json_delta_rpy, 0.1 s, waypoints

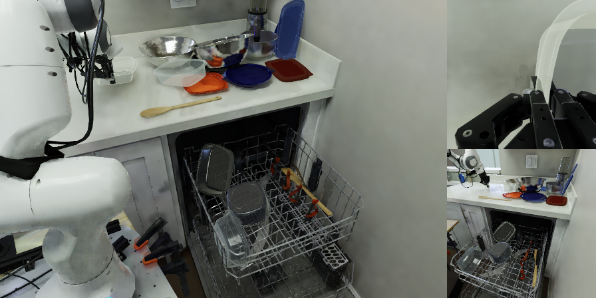R 307 691 40, 15 33 -93, 36 86 36, 9. Camera 50 -420 547, 45 63 -64, 81 -59 -1

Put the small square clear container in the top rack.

{"arm": {"position": {"x": -1.7, "y": -34.1, "z": 61.6}, "rotation": {"roll": 0.5, "pitch": 0.5, "yaw": 0.4}, "grip": 0.00}}
